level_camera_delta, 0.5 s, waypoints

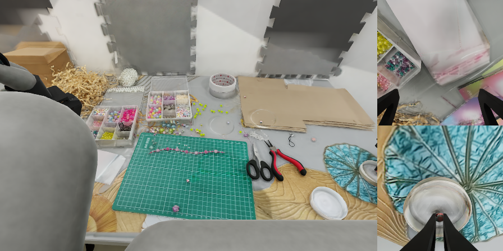R 460 385 234, -1 100 0, -58 0 82, 8. L -311 330 301, 0 100 -1, -65 -1 -76, 89. Base. Camera 404, 0 72 70, 100 -1 0

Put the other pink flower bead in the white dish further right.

R501500500500500500515 L500500500
